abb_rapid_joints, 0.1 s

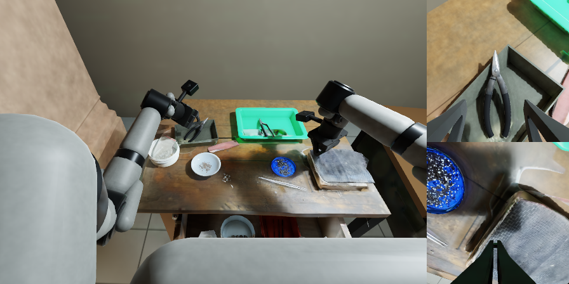R joints -32 41 -34 -99 -11 88 -61, 507 -281 80, 0 -1 -100, 53 -85 1, 4. L joints -17 15 -10 -94 -12 50 -46, 660 135 96, 53 -43 -73, -65 -76 -2, 57. Torso joints 702. Base. Camera 62 57 595, 69 0 -72, 0 -100 0
T_ROB_R: MoveAbsJ [-32.1,41.1,-34.1,-99.0,-10.6,88.1,-60.5], vmax, fine, tool0;
T_ROB_R: g_MoveTo 3.6;
T_ROB_L: MoveAbsJ [-16.8,14.6,-9.7,-93.6,-12.3,50.1,-45.6], vmax, fine, tool0;
T_ROB_L: g_MoveTo 57.0;
Set_torso [701.9];
Set_base [0.0,0.0,0.0];

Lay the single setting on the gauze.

T_ROB_R: MoveAbsJ [-32.5,41.1,-30.8,-94.5,-10.5,88.9,-60.8], vmax, fine, tool0;
T_ROB_R: g_MoveTo 0.0;
T_ROB_L: g_MoveTo 57.8;
